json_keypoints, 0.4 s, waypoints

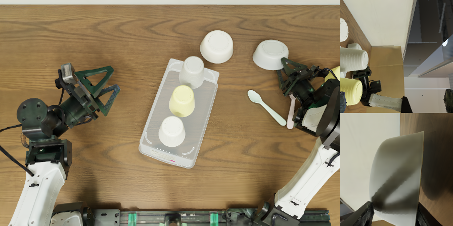R 485 -361 57, 89 44 -13, -16 3 -99, 39. L 322 146 280, 67 -74 -1, 2 0 100, 92. Camera 35 16 889, 32 -1 -95, 0 -100 1
{"right": {"points": [378.3, -414.2, 72.7, 489.4, -361.8, 86.1, 480.1, -360.0, 28.3]}, "left": {"points": [241.2, 235.4, 281.5, 322.9, 146.4, 336.0, 320.5, 146.4, 223.7]}}

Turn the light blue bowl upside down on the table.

{"right": {"points": [398.3, -404.1, 97.5, 512.0, -347.7, 109.3, 492.1, -356.0, 25.8]}, "left": {"points": [241.3, 235.3, 281.9, 323.1, 146.3, 336.5, 320.6, 146.4, 223.6]}}
